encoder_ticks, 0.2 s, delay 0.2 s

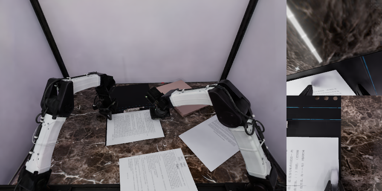R joints 48 129 95 -31 17 33, 397 -66 17, 47 8 -88, 16 -99 0, 8. L joints -21 137 117 -71 14 -93, 410 200 18, -15 -21 -97, 95 -30 -8, 59. Camera -185 2 657, 77 1 -64, 0 -100 -2
2596,3515,3124,1690,2241,2419,8,1808,3610,3378,1239,2209,987,59

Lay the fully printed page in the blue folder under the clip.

2597,3502,3122,1687,2247,2416,0,1800,3643,3367,1215,2211,987,58
